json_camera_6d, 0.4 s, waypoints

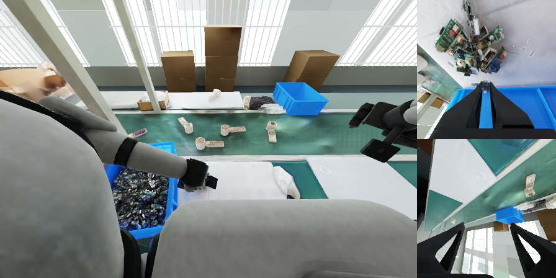R 490 -21 374, 41 26 87, -71 -51 49, 89. L -92 177 550, -25 44 86, -24 83 -50, 14. Base. Camera 553, 0 -69 -72
{"right": {"position": [0.490, -0.021, 0.374], "rotation": [-0.572, 0.820, 0.019, -0.711, -0.508, 0.486], "gripper": 0.089}, "left": {"position": [-0.092, 0.177, 0.550], "rotation": [0.938, 0.331, 0.102, -0.241, 0.834, -0.496], "gripper": 0.014}, "base": [0.000, 0.000, 0.000]}

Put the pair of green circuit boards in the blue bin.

{"right": {"position": [0.490, -0.021, 0.374], "rotation": [-0.572, 0.820, 0.019, -0.712, -0.508, 0.485], "gripper": 0.089}, "left": {"position": [-0.088, 0.099, 0.461], "rotation": [0.946, 0.312, 0.087, -0.221, 0.819, -0.529], "gripper": 0.008}, "base": [0.000, 0.000, 0.000]}
